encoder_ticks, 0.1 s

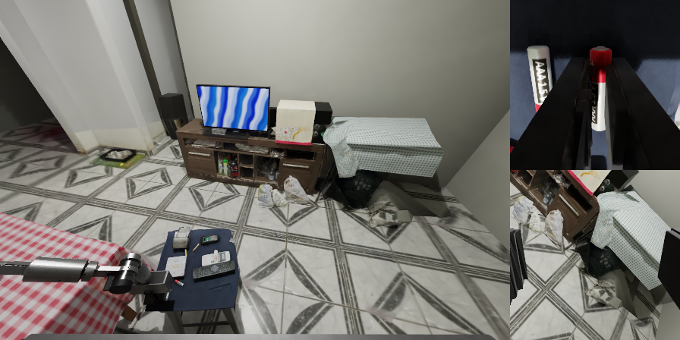R joints 156 12 -52 -108 107 128 8, 350 -514 763, 88 1 -47, 31 -77 57, 72. L joints 67 58 -20 -92 -36 59 99, 360 397 -1, 3 4 -100, -6 100 4, 7. Base. Camera 80 1 822, 81 1 -58, 0 -100 -1
3827,2181,1453,823,3270,3500,2135,72,2805,2707,1817,996,1639,2718,3173,7,0,0,2048

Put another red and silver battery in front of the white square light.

3827,2181,1453,823,3270,3500,2135,72,2806,2707,1817,996,1640,2718,3173,22,0,0,2048
